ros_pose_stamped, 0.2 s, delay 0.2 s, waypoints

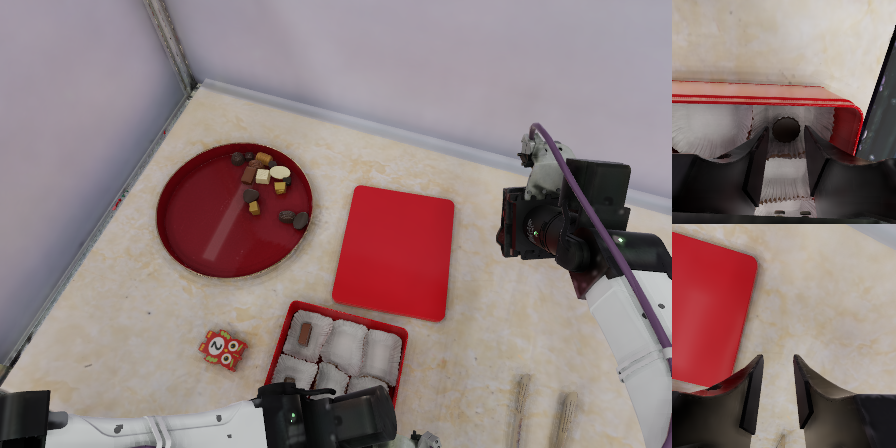R 527 -162 136, 59 26 -76, 40 -92 0, 32. L 148 -27 30, -4 -53 -85, -98 -12 12, 37. Camera 152 1 750, 43 15 -89, 33 -94 0
right_pose: {position: {x: 0.5272, y: -0.1623, z: 0.1364}, orientation: {x: -0.919, y: -0.193, z: -0.338, w: 0.071}}
right_gripper: {position: 0.0318}
left_pose: {position: {x: 0.1482, y: -0.0269, z: 0.0299}, orientation: {x: 0.732, y: -0.623, z: 0.163, w: 0.223}}
left_gripper: {position: 0.0370}

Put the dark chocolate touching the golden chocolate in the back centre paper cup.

right_pose: {position: {x: 0.5272, y: -0.1623, z: 0.1365}, orientation: {x: -0.919, y: -0.191, z: -0.338, w: 0.066}}
right_gripper: {position: 0.0319}
left_pose: {position: {x: 0.1498, y: -0.0249, z: 0.0893}, orientation: {x: 0.730, y: -0.623, z: 0.162, w: 0.226}}
left_gripper: {position: 0.0367}
